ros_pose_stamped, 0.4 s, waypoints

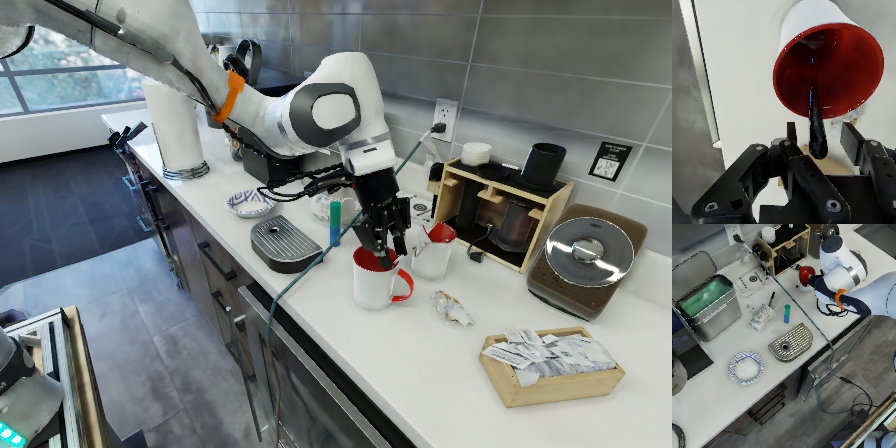R 625 -281 137, 4 -39 -92, 99 14 -2, 45. Camera 241 -588 511, 53 66 -54, 78 -62 1
pose: {position: {x: 0.6245, y: -0.2807, z: 0.1374}, orientation: {x: 0.640, y: 0.742, z: -0.136, w: 0.145}}
gripper: {position: 0.0454}

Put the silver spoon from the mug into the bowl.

pose: {position: {x: 0.6250, y: -0.2836, z: 0.1323}, orientation: {x: 0.647, y: 0.734, z: -0.136, w: 0.158}}
gripper: {position: 0.0461}
